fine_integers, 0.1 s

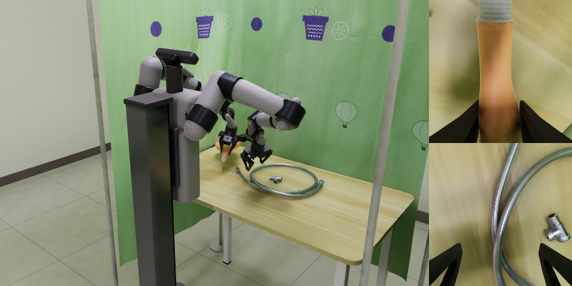R 332 -118 112, 21 25 -94, 96 -22 16, 77. L 462 141 66, -14 16 -98, -48 85 21, 38. Camera -1067 -1057 823, 72 60 -34, 64 -77 0
33203,-11846,11182,-23499,-19234,-5122,7702,46233,14143,6606,7683,-29300,-2910,3760

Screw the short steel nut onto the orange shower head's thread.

33811,-10684,10648,-23528,-18686,-6061,7164,46433,14798,8393,8304,-29007,-3038,0
